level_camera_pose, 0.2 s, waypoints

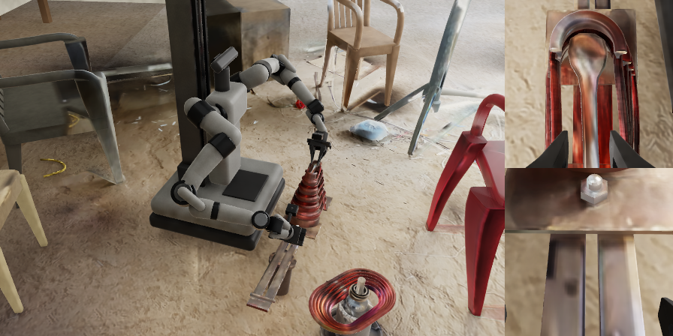R 145 1207 1291, 21 77 60, 94 1 -34, 89. L 269 1056 1589, -25 69 -68, -94 0 34, 24. Base. Camera 1372, 0 56 83, 100 0 0
R536802573521577560594501466089 L567764647475569432406500534024 B500500500

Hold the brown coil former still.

R537802573521577560594501466090 L567764647475569432406499534024
